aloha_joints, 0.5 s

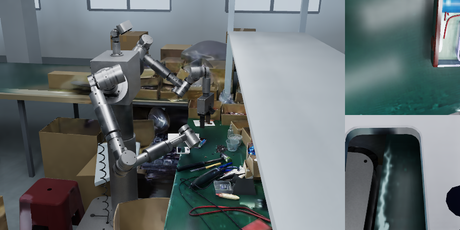R joints 115 -71 -116 -100 85 64 -55, 303 -87 45, -7 76 -65, 100 9 0, 65. L joints 33 96 -53 -91 -49 112 -56, 410 118 101, 0 -1 -100, -34 -94 1, 78. Camera 427 -1773 837, -10 93 -34, 99 11 0
[0.569, 1.684, -0.927, -1.586, -0.863, 1.955, -0.982, 1.00, 2.006, -1.245, -2.023, -1.745, 1.492, 1.112, -0.958, 0.84]

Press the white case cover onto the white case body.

[0.569, 1.684, -0.927, -1.586, -0.863, 1.955, -0.982, 1.00, 1.883, -1.280, -1.978, -1.916, 1.221, 0.974, -0.623, 0.69]
